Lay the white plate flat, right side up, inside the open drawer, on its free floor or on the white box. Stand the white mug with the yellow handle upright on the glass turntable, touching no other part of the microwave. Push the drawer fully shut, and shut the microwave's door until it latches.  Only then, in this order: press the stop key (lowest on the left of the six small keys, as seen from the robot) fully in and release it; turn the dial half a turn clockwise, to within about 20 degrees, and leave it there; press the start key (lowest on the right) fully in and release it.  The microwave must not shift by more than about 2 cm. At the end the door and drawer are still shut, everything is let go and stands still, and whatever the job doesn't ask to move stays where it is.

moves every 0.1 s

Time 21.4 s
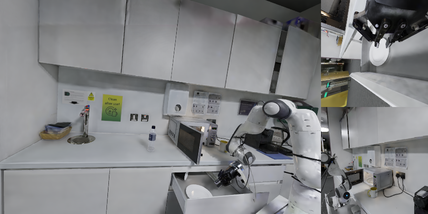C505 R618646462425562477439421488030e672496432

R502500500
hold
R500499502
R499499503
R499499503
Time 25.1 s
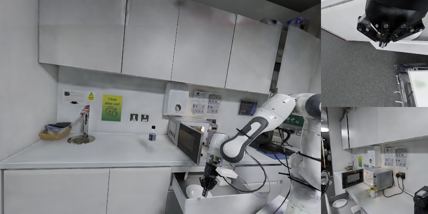C505 R573628407478595476414470459000e670489402

R491557491498499498500
R495556499
R501544513498502504500
R504529525499505509500
R506518527499505510500
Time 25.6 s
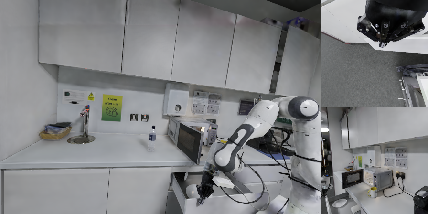C505 R572641412472593478414466463000e659494408

R511511532500505511500
R513509540502506512500
R515510540503506511500
R515511544504507511500
R513511546504507513500
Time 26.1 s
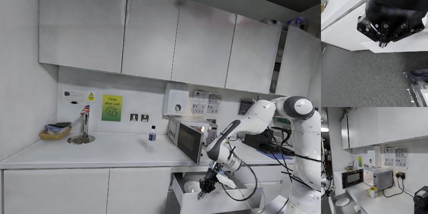C505 R576641424457589483416454470000e661494413

R508510539503506511500
R507509541503507512500
R506509544503507514500
R507510539502507513500
R513512544503508513500
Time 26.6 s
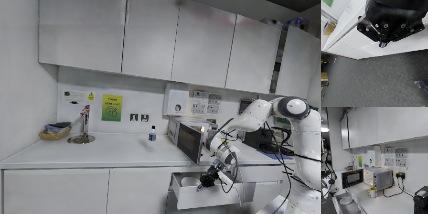C505 R577640440440580492423440476000e663494418

R518514547503509513500
R519515541503508511500
R516512543504508513500
R513510545504509514500
R510508540504508513500
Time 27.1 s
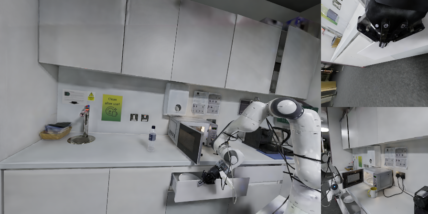C505 R583642454428570500431430482000e664495424

R511508544505509513500
R511508548505510514500
R510508544505510513500
R512509548506511514500
R513509551506512514500
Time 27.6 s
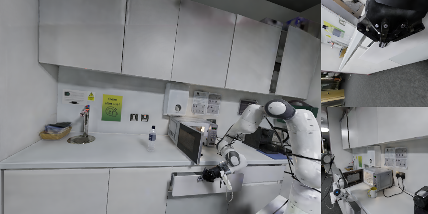C505 R586643468418557509442420486000e666498431

R512509546506511513500
R513509548506511513500
R511508547506511512500
R509508541505509510500
R507508538505508509500
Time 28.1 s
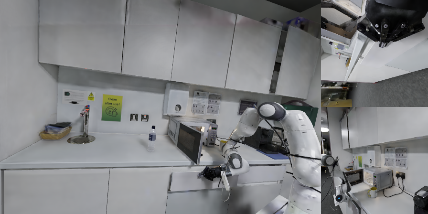C505 R590643481412544519453412489000e667502439

R505507535505508508500
R503507528505506505500
R503507526505506505500
R503507525505506505500
R503506525505506505500
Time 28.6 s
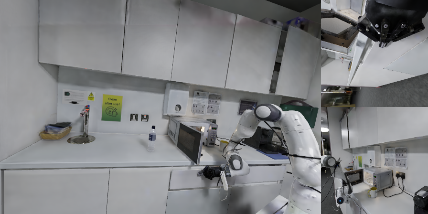C505 R591643487410538523459409490000e667504443

R503507524505506504500
R504507524505506503500
R504506524505506503500
R505506525505506503500
R505506525505506504500
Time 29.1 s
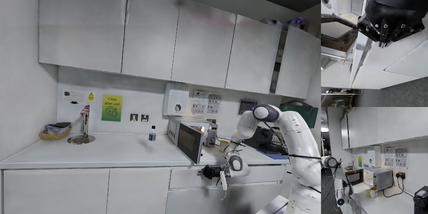C505 R592643490410534526462408490000e667506445

R504506523504506503500
R504506520504505502500
R503506517504504501500
R502506515504504501500
R502506514504504501500
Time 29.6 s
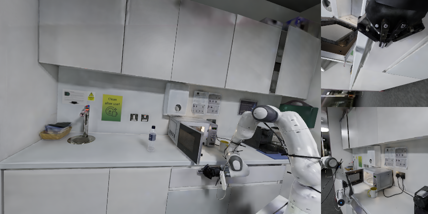C505 R593643492410533527463407490000e667507446

R502506514504504501500
R502506513503503501500
R502506511502503500500
R501504510
R501501510
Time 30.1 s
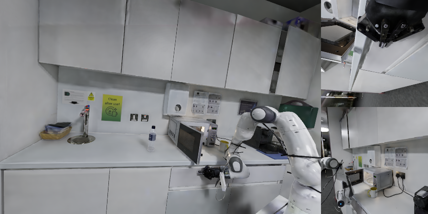C505 R593645493410532529464407489000e667509448

R500500510
R500499509
R500499509
R509496501501498502500
R518493493500495504500
R530488483500491506500
R538485474499489508500
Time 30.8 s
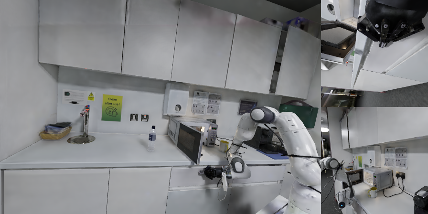C505 R596644493408529527466407487000e668509449

R541483463498487508500
R528486462498489506500
R526483462499489505514
R527479463501488505500
R533475464503486506500
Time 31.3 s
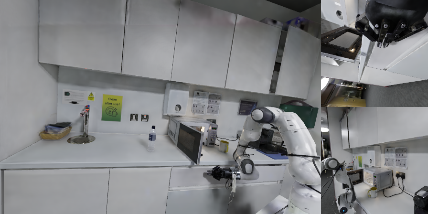C505 R611641488404521517476405481013e676509452

R527477469502489504492
R530474475504491504500
R530470478506492504500
R534466480508492504506
R526470481506493503506
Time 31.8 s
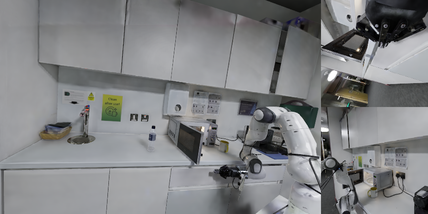C505 R624635488402515513482406472008e683508453

R527469482506493503511
R528468482507492503507
R532466483509492503505
R524471483506493503500
R525471485507493503507
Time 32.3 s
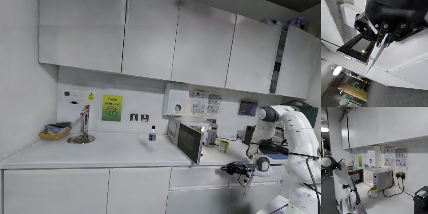C505 R637627490401511511485409461019e690505451

R526470485507493503507
R531468487509492503500
R523473487507493503500
R525472489507493503507
R526472489508492503507
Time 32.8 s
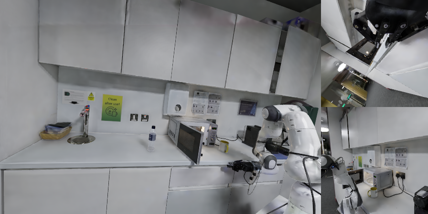C505 R650620491401507509489413451029e696503449

R530470489509491503500
R522475489506492503500
R524474489507492503506
R525473489508492503506
R530470490509491503500
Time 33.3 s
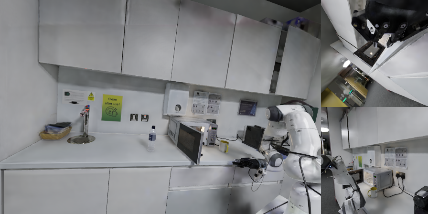C505 R662613493400503505494420441038e701502448

R522475490506492502500
R524475490507492502507
R525474490508492503507
R530472491509491503505
R523478490506492503500
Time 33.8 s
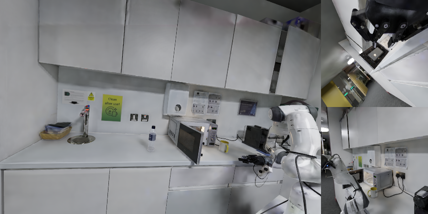C505 R675605496400500502498427432045e706502447

R525478491506492503507
R527478491507491503507
R531477493509491503500
R524483492506492502500
R526483493506491502507
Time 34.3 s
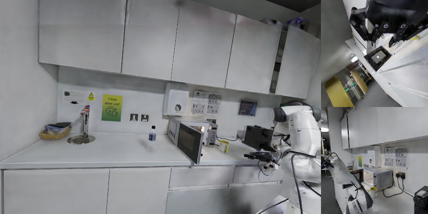C505 R686597497400498499502434425052e711503447

R527482493507491503507
R532480495509490503505
R524485495506491502500
R524486501507491501507
R524485507509491500507
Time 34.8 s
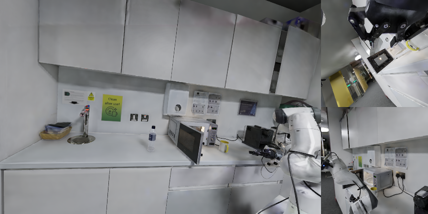C505 R699590501400496495506444417064e715505448

R526483512511490500505
R519487507508491499500
R514490514508491498506
R509492522510492496505
R507492531512492495500
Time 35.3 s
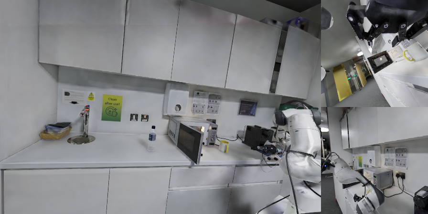C505 R707585509400501491508456410071e718508451

R503493524508493496500
R500495529508494496516
R498497534509495495516
R497497541510496494512
R497500533508497495500
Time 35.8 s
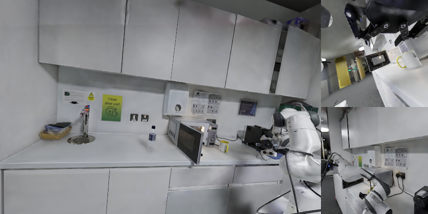C505 R708582520401508488509467406087e719511453

R497500535508497494500
R497500539509498493500
R497500545511498492500
R496500535508498494500
R496500536508497493500
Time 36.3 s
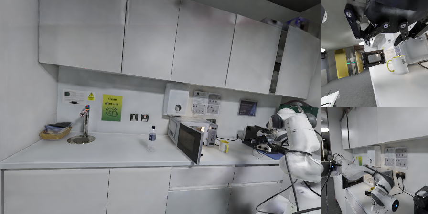C505 R708581536402519488508479402087e719515457

R497500540509498493500
R497500546510498492500
R497500536508498494500
R497501538508498493500
R497501542509498493500
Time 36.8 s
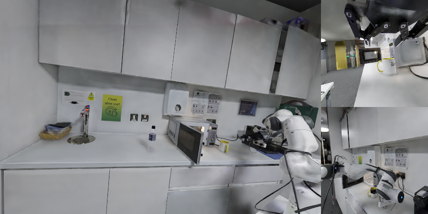C505 R708580549404528490507491401087e719520461

R497500546510498492500
R488506539508498494500
R480513531506499495500
R482513520503499497500
R479515511
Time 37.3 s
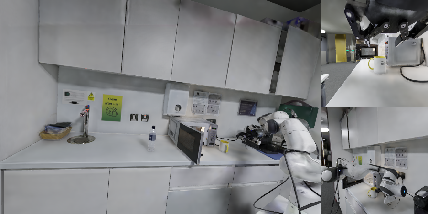C505 R705582560407535492509500400087e719526464

R479514505
R479513502
R479511500
R480510498
R482508497
